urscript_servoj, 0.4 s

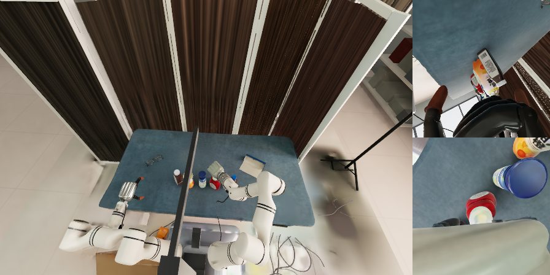R joints 80 -67 5 -108 -19 46 -68, 451 -90 172, 0 0 -100, 78 62 0, 68, tips -5 91 127, -13 145 139, -22 88 97, -31 92 71, -55 89 70. L joints -6 -66 -3 -92 88 84 7, 340 373 167, 41 -71 -57, 88 15 46, 100, tips 28 65 139, 35 157 145, 43 80 90, 57 86 78, 70 89 63. Camera -99 -56 1264, 62 3 -78, 6 -100 0
servoj([1.3985, -1.1721, 0.0828, -1.8796, -0.3366, 0.7986, -1.1940]) # right
rq_move(85) # right
set_thumb([-0.005, 0.091, 0.127]) # right
set_index([-0.013, 0.145, 0.139]) # right
set_middle([-0.022, 0.088, 0.097]) # right
set_ring([-0.031, 0.092, 0.071]) # right
set_little([-0.055, 0.089, 0.070]) # right
servoj([-0.1095, -1.1568, -0.0471, -1.6085, 1.5387, 1.4741, 0.1276]) # left
rq_move(0) # left
set_thumb([0.028, 0.065, 0.139]) # left
set_index([0.035, 0.157, 0.145]) # left
set_middle([0.043, 0.080, 0.090]) # left
set_ring([0.057, 0.086, 0.078]) # left
set_little([0.070, 0.089, 0.063]) # left

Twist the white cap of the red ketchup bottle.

servoj([1.3803, -1.2178, 0.0748, -1.8515, -0.3590, 0.8162, -1.1948]) # right
rq_move(89) # right
